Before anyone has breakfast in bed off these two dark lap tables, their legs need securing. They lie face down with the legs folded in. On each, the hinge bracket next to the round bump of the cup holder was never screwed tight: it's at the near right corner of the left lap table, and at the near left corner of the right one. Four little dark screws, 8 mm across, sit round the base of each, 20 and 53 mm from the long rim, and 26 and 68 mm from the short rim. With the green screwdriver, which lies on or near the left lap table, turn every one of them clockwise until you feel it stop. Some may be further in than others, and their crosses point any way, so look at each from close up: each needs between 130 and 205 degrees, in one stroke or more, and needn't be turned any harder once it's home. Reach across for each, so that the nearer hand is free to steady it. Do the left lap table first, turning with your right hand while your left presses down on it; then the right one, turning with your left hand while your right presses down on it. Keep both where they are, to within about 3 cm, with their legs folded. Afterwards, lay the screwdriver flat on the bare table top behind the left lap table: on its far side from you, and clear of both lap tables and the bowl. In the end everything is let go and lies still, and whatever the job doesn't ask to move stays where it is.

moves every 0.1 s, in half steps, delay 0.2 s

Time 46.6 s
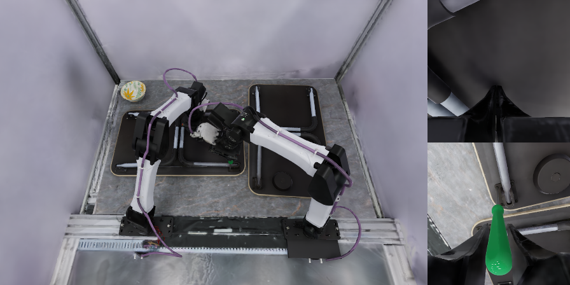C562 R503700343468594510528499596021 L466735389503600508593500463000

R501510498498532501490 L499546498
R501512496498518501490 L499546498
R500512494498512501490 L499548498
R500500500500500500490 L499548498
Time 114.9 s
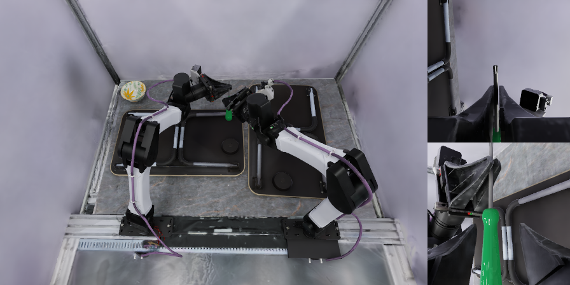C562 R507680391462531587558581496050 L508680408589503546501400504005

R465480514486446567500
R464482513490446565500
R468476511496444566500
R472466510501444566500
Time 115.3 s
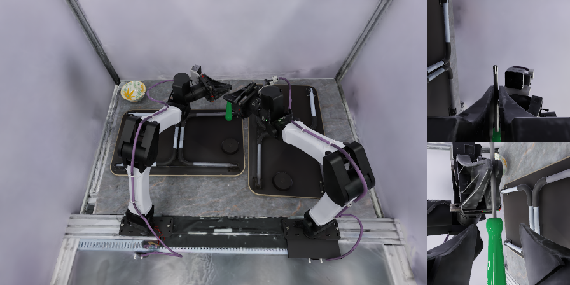C562 R506680393440527575535593494050 L508680408589503546501400504005

R478460504506458550500
R484454501510474533500
R489446499514486519500
R493452504514494513500
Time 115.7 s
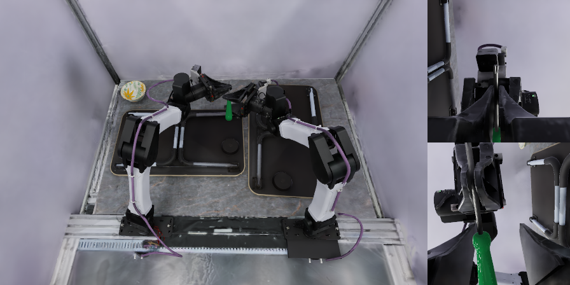C562 R503683395418511556507599490050 L508680408589503546501400504005

R496464509513498509500
R500472513510500505500
R500480513509502504500
R501492510
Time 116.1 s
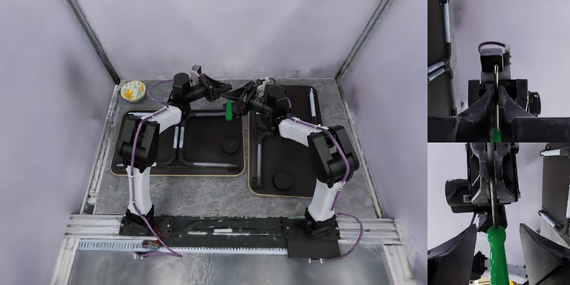C562 R502678394415505552502600494050 L508680408589503546501400504005

R502506508
R502514508
R502514506
R503508503
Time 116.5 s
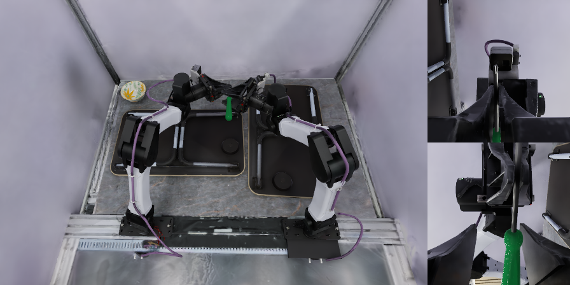C562 R501675395414501552500600499050 L508680408589503546501400504005

R502502501
hold
hold
R502502499498500501460
R502502499498500501460
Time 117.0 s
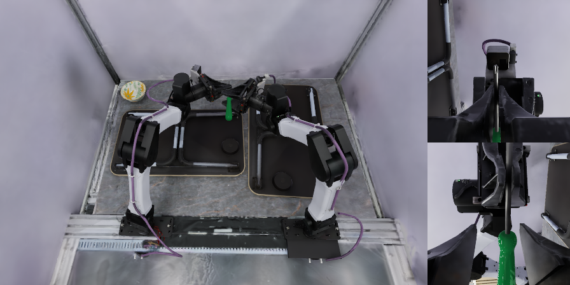C562 R501676395414502552500600498050 L508680408589503546501400504005

R502502499498500501462
R502492499502502501484 L500510500
R502492499502502501484 L500510500
R502492499502502501484 L500510500
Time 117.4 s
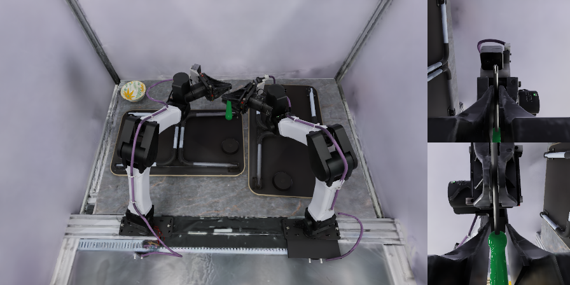C562 R501678395414503552501600496017 L508678408588502547500400503005

R502492499 L500510500
R502492499 L500508500
R502494499 L502508499
R502494499 L502508499
R502494499 L502508499
R502494499 L500508500
R502494499 L500508500
R500494500 L500508500
R501494502 L502506499
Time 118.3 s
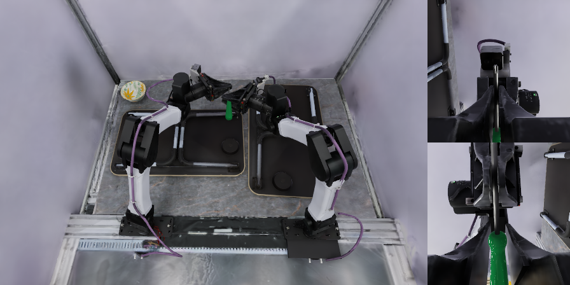C562 R501678395414503552501600496017 L508678408588502547501400503005

R501492502 L500506500
R501494502 L500506500
R501494502 L500506500
R501492502 L500506500
R501494502 L500506500
R500494500 L500506500
R500494500 L500506500
R501494502 L500506500
R501494502 L500506500
R500494500 L500506500
R500494500 L500506500
R501494502 L500506500
R501494502 L500506500
R500494500 L500506500
R501494502 L500506500
R500494500 L500506500
R500494500 L500504500498500501540
R500494500 L502504499498500501540
R500496500 L500504500498500501540
R496510493498492499490 L499496504501496498509
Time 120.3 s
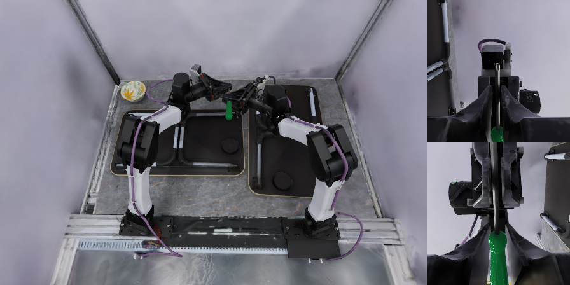C562 R501678395415503552501600496017 L508679408589502546501400503010

R494520493495490497490 L498494507503494497505
R493520492493490498490 L498492507503494497500
R494520493493492498490 L498490507503494497500
R494520495495492497490 L498490507503496497500
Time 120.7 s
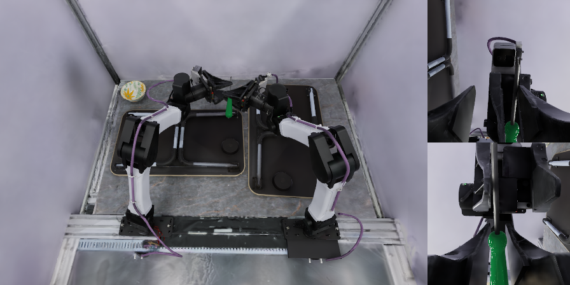C562 R502674396417500555500600499017 L508680407589505544502400506050

R495520497495494497490 L472490489504494499500
R496518499495496497490 L446490472504494499500
R497518503 L441488455508480506500
R500502508 L446470449516468512500
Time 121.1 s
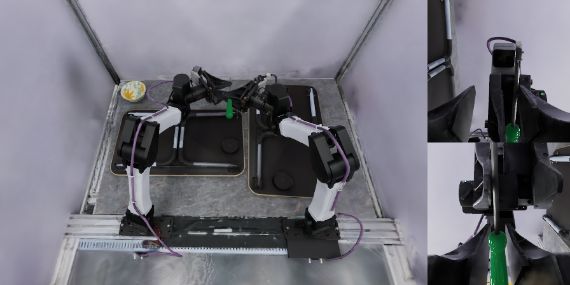C562 R502675394415501552500600498017 L507682406589504545502400505050

R503488512507506502490 L467454443526456519500
R503490510505506503490 L486442446536446523500
R504496505 L499446446539440526500
R503502503 L502456449538436529500
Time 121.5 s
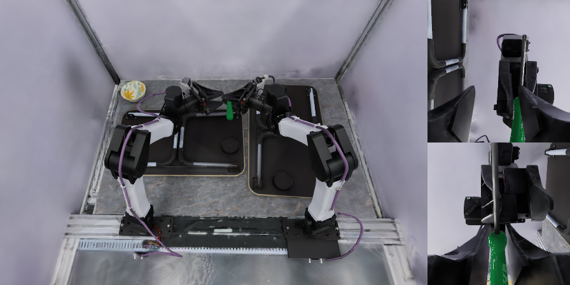C562 R501677395414503551501600496017 L499685398580510559508401506051

R500506500 L490464459536430531500
R499506498 L486466458536428531500
R496506495 L490466451534430532500
R497506497 L492468444534432532500
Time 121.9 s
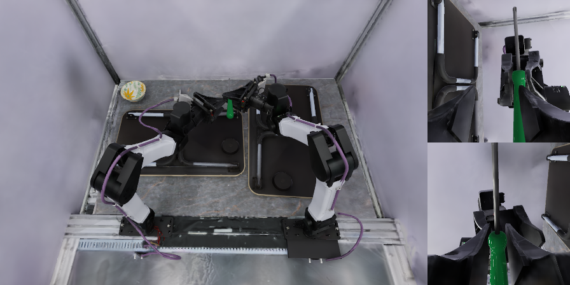C562 R502676396415501553500600498017 L500682389558511581523403496051

R497506497 L495468441532434532500
R497506497 L497470438532436532500
R497506497 L500472456530438531500
R494506495 L502478479528436531500
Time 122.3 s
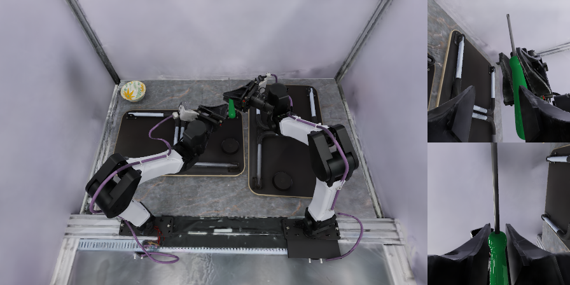C562 R503676396415501553500600498017 L499680381526505597541409493051

R494506495 L499490519524432533500
R494506495 L502492543523428535500
R492506488498494499490 L499494538515448529500
R485504477498488499490 L490496522505466524500
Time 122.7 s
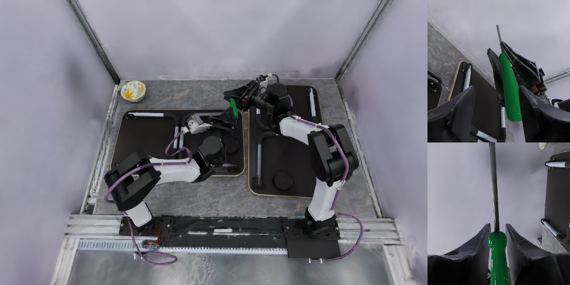C562 R504676398418501557500600498017 L502677378498490599553415493051

R479500471498484501490 L481498508498482521500
R478496469498484501490 L486498508495488518500
R488496479498490501490 L496500509496494514500
R497496490 L501502510495498512500
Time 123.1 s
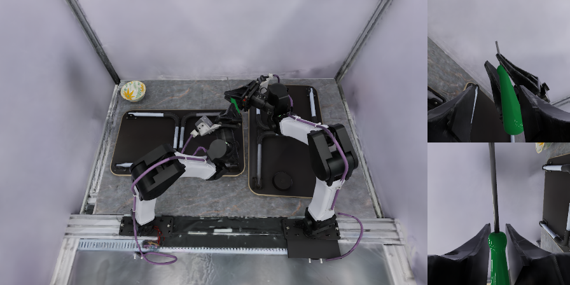C562 R504677398417502556501600497017 L503677380482484597558419497051

R500496494 L503504510495498512500
R501498498 L505506509495500510500
R501498498 L505504509496500509500
L504506507498500507500
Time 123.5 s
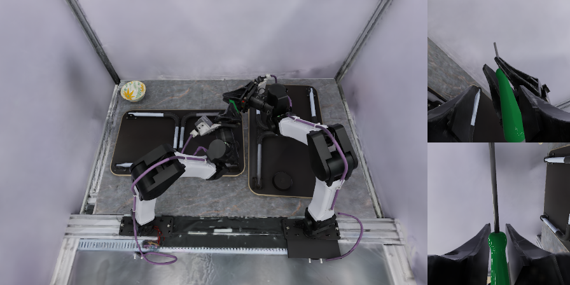C562 R502677396415502553501600497017 L502676380481484597560420498051

R502496501 L504506505497500505500
R502496501 L503506503
R502496501 L503506503
R502494501 L504506501
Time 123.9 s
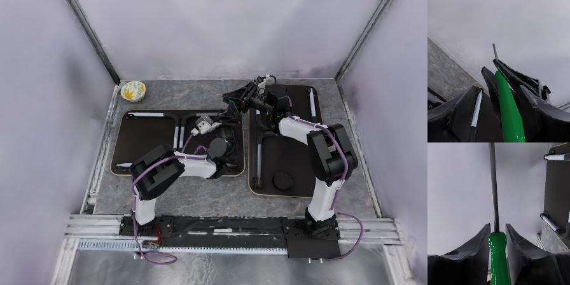C562 R502678396415503553501600496017 L502676381480484597562421499051

R502494501 L504506501
R502492501 L504504501
R502492499 L504504501
R499492502504508501490 L504504499
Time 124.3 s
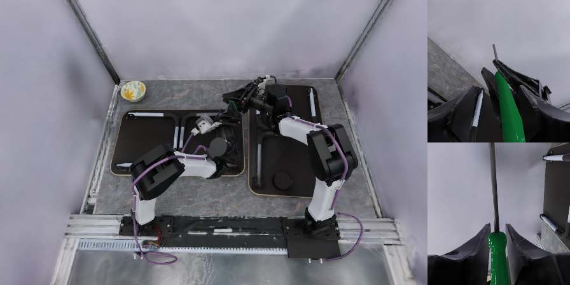C562 R502678396415503553501600495017 L502676381480484597562422500051

R497492503506516500490 L504504499
R493492504506522500490 L504504499500502500491
R487488506509526502490 L504502499500502500491
R481486506509526502490 L504502499500502500488
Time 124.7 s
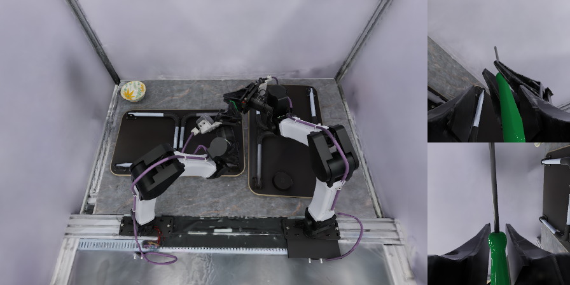C562 R503679397418504557502600494017 L502676381480485597563422500050

R478478504511526503490 L506502498500504500494
R485474504512520505490 L505500496
R503478516510518505490 L505496496
R501480512510510505490 L507494496504504499500
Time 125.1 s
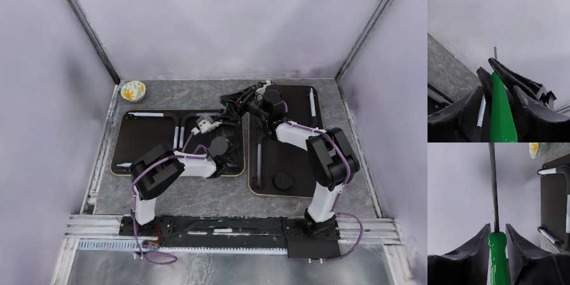C562 R500680396424506565503600494017 L501677382479486597563423502037

R501486510507506504490 L507494496
R500488508507504502490 L505494496
R500488508507504502490 L503494497
R500490506507504502490 L501496498
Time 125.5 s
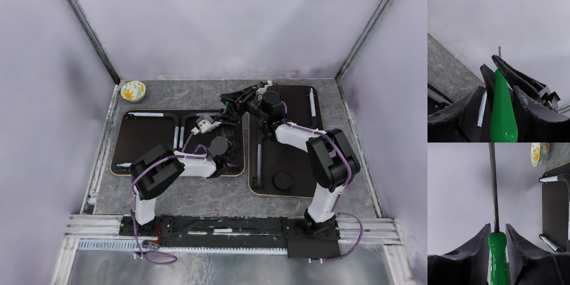C562 R501678396427504568502600496017 L501677382480486597563423502037

R500492506505502503490
R500498506
R507506508 L496496499
R510512512 L493496498
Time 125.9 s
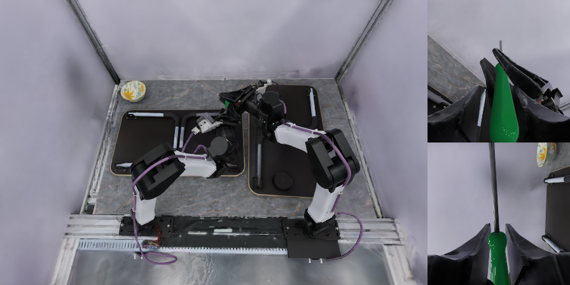C562 R499676396427500568501600500017 L502677382482485597564423500037

R510512512495504497490 L491496498
R507512510495504497490 L493496498
R507512508 L493498498
R504512507 L493498498
